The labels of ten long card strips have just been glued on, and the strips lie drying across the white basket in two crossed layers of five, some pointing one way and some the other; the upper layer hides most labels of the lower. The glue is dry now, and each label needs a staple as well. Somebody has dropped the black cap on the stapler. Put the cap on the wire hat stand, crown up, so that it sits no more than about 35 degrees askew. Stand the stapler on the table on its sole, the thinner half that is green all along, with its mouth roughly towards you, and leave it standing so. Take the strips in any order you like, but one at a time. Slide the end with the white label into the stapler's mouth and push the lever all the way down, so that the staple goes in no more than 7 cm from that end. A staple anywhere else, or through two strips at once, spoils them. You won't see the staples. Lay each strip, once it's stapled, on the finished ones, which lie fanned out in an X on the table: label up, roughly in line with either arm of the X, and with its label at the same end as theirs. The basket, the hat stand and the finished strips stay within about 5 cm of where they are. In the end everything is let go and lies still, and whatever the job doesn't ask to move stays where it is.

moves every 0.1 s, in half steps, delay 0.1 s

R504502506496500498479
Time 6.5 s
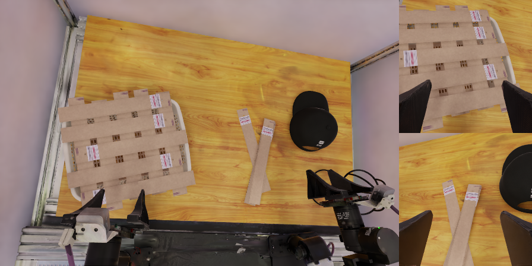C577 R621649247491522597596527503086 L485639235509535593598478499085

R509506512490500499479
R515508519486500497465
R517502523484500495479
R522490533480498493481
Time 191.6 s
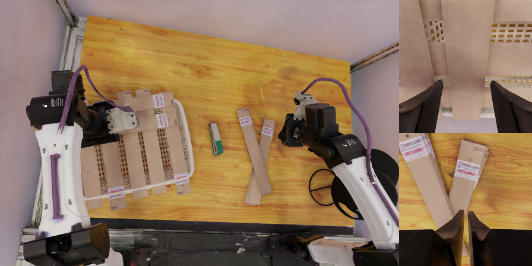C577 R609681277499592539600500503005 L460679274523597504520500402056

L496518500
L496518498
L498516498
L496514498
L496510500
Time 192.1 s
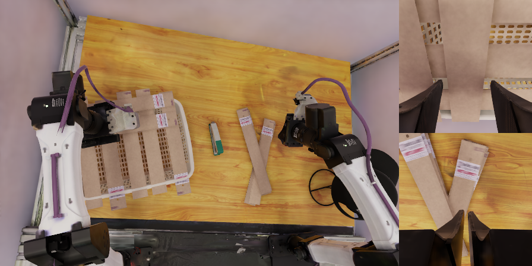C577 R609681277499592539600500503005 L460680274523597503520499402056

L496510500
L496510498
L496510498
L498508498
hold
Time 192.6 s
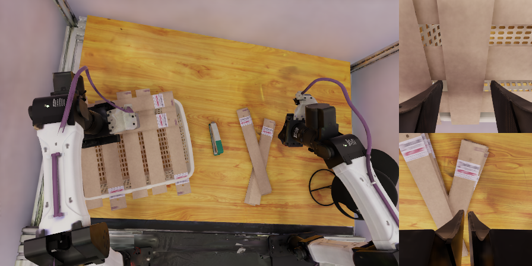C577 R609681277499592539600500503005 L460681274523597503520498402056

hold
hold
L500502500500500500460
L500502500500500500460
L500500500500500500460
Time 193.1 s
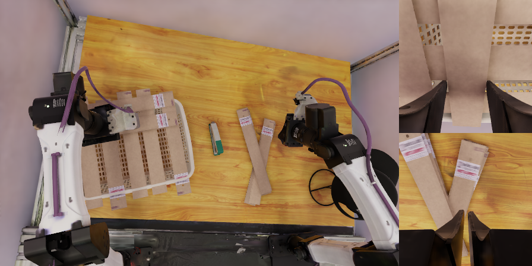C577 R609681277499592539600500503005 L460681274523597503520498402043

L500498500500500500460
L500498500500500500460
L498498500500500500460
L500474500
L502450500
L521438487500492500490
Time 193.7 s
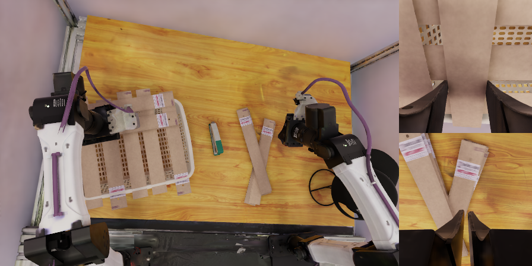C577 R609681277499592539600500503005 L460680274524597503520499402043

L544434467500484500490
L544452459498484500490
L559452446500480500490
L567454444504474502490
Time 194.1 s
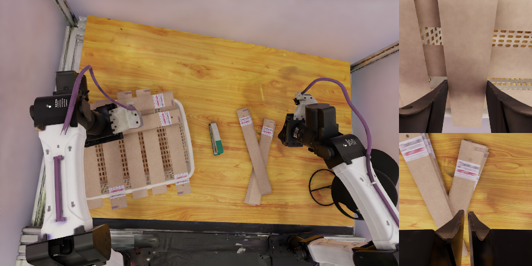C577 R609681277499592539600500503005 L464677272524597503525497403043

L574460437504468502490
L560464456508474504490
L556468465510472503490
L554474465510468505490
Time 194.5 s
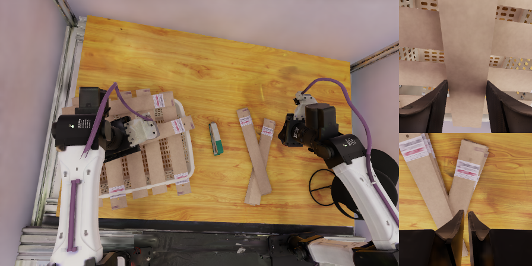C577 R609681277499592539600500503005 L474674262524597502534493406043

L563480452508464506490
L552476465510470505490
L552472467512468507490
L550474467512464507490
